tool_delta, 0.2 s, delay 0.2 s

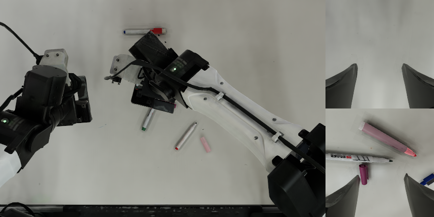R 5 710 184, -28 95 18, 23 -11 97, 67. L -216 683 133, -1 86 51, 100 -3 7, 67. Camera 752, 0 98 19, 100 0 0

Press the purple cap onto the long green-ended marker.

R497483482505503505501 L500500500500500500501
